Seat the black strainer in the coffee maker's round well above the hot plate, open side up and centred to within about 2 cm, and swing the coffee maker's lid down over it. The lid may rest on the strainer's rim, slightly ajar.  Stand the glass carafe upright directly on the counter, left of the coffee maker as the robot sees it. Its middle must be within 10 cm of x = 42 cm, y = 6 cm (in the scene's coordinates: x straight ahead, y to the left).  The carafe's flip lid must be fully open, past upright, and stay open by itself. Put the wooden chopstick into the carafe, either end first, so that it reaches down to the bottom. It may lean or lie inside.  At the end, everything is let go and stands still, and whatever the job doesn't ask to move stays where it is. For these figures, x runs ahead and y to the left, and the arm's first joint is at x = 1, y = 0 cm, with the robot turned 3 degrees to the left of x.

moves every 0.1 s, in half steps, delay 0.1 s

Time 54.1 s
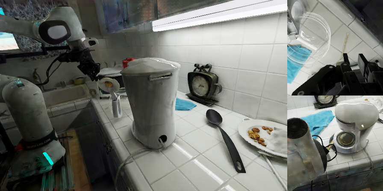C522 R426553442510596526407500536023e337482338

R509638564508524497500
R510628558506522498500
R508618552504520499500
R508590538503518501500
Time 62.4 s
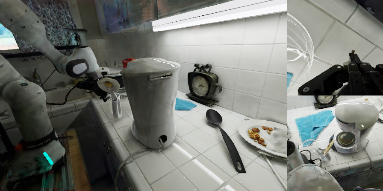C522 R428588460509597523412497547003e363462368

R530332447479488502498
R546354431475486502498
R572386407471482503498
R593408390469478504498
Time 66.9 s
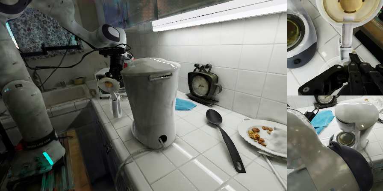C522 R455562429490579439402501518003e384462392

R518548527467502508498
R515544526469502508498
R514532522476502507498
R513522520482502505498
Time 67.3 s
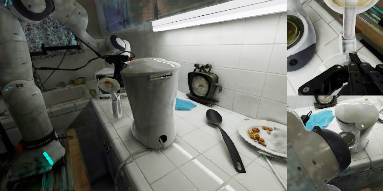C522 R456571431487568428402500518003e394466403

R511508517488502503498
R509500513492502503498
R508494512494500502498
R507494510
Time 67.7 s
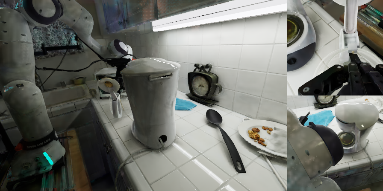C522 R456573432486564425402500518003e398468407

R506494508
R504496509
R506498508
R504502507
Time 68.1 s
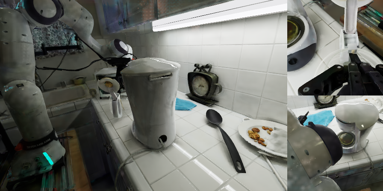C522 R457572432486564424402500518003e398469408

R504502502
hold
hold
hold
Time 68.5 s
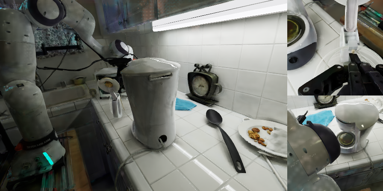C522 R457573433486562423402500518003e399470409

hold
hold
hold
hold
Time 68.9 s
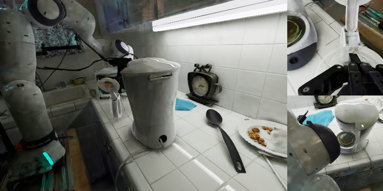C522 R458573433486562423402500518003e399470410

R497498499502500499514
R499498498502500499514
R499498498502500499511
hold
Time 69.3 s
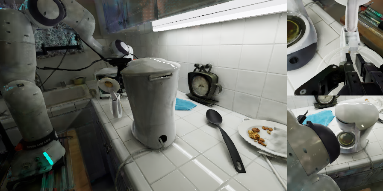C522 R458573433486562423402500518015e399470410

hold
hold
hold
R496502498
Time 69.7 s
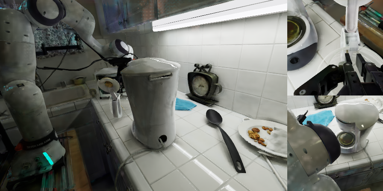C522 R458572433486563423402500518016e399470409

R496504498
R496504498
R496504498
R498490504512500499507
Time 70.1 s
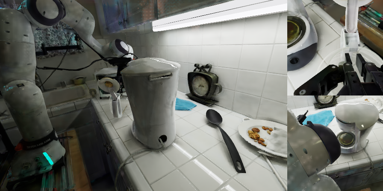C522 R458572433486563423402500518016e399470409

R501478509524500496507
R503456522548500492518
R503438529568500491513
R502426532583500488523
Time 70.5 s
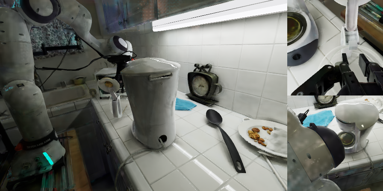C522 R458569436488571431402501518031e394467404

R502422532591498485513
R499432527585498484521
R495444525578498487512
R493466519558496490512
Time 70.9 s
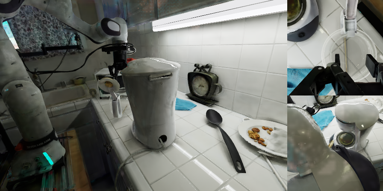C522 R460559441493592462402500520049e381461388

R497480517542496494505
R499496513524496496500
R502504511513498498500
R507506510509498499500
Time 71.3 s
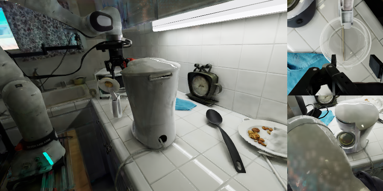C522 R459553443498599487402500519060e371460376

R508506509507498500500
R508504509
R509502506
R508500504
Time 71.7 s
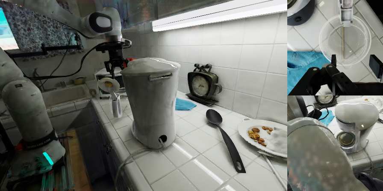C522 R458554444498599488402500519060e370460375

R507500503
R504500502
hold
hold
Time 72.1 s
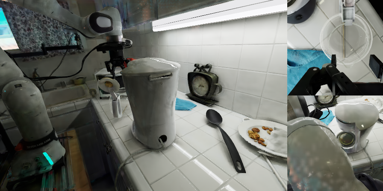C522 R459553444498600490402500519060e370460375

hold
hold
hold
hold
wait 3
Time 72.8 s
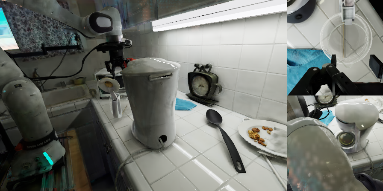C522 R459553444498600490402500518060e370460375

hold
hold
hold
hold
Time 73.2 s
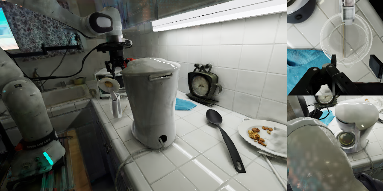C522 R459554444498599490402500518060e370460375

hold
hold
hold
hold
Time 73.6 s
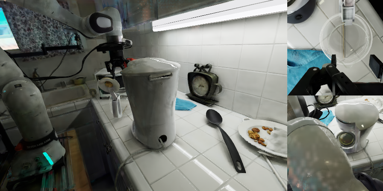C522 R459554444498599490402500518060e370460375

hold
hold
hold
hold
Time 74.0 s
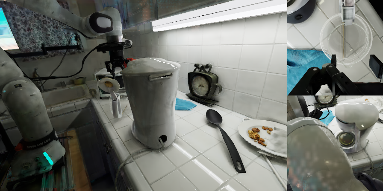C522 R459554444498599490402500518060e370460375

done
